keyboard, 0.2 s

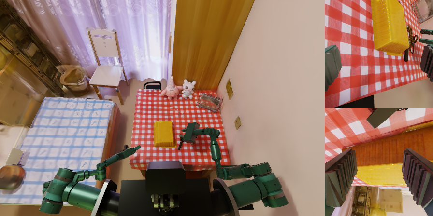R 155 1284 596, -51 80 32, -37 13 -92, 46. L -208 1235 451, 61 54 58, 69 -72 -5, 79. Camera 1383, 0 83 55, 100 0 0

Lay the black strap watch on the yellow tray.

R> a1 f1 s4 i4 q7 l4
